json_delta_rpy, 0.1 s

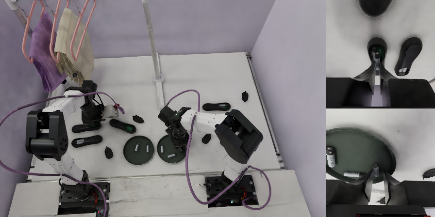R 175 -115 17, 4 1 -100, 40 -92 1, 21. L 307 307 45, 1 -3 -100, -99 -14 -1, 9. Camera -166 -26 967, 50 -1 -86, -5 -100 -1

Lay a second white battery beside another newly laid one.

{"left": {"position": {"x": 0.5, "y": 0.2, "z": 0.5}, "grip": 0.00}}
